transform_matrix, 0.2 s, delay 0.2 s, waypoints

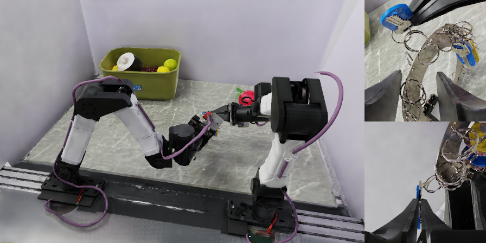R 271 -121 166, 25 90 -36, -70 -9 -70, 3. L 237 -85 129, 97 -26 0, -23 -86 -46, 36. Camera -452 -143 705, 77 14 -62, 17 -98 0
right matrix: 0.665 -0.705 0.248 0.271 -0.431 -0.091 0.898 -0.121 -0.610 -0.703 -0.364 0.166; gripper: 0.003
left matrix: -0.120 -0.227 0.967 0.237 -0.446 -0.857 -0.257 -0.085 0.887 -0.462 0.001 0.129; gripper: 0.036

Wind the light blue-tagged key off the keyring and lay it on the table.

right matrix: 0.671 -0.699 0.247 0.268 -0.434 -0.100 0.896 -0.127 -0.602 -0.708 -0.370 0.166; gripper: 0.000
left matrix: -0.028 -0.330 0.943 0.242 -0.363 -0.876 -0.318 -0.093 0.931 -0.351 -0.095 0.148
